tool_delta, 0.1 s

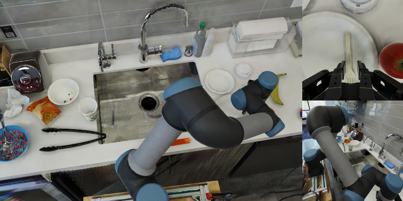R 461 1307 651, -1 100 0, 97 1 -23, 24. Camera 1531, 0 88 48, 100 0 0

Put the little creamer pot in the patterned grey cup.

R495479435499500500501
